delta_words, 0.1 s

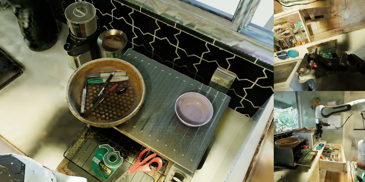R -178 669 100, -1 100 7, -66 -6 75, 82. Camera 987, 1 85 53, 100 -1 0

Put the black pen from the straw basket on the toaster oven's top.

R right 15 up 22 away 50 tipaway 3 ccw 1 tipright 5 close 7
